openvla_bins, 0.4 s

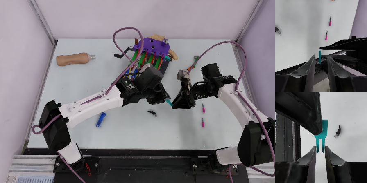R 159 54 876, -90 23 37, 14 -65 74, 15. L 115 25 853, 54 -4 84, 76 -42 -50, 21. Camera 958, -1 -51 -86

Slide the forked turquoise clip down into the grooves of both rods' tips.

128 128 128 128 128 128 0 131 128 132 128 128 128 63
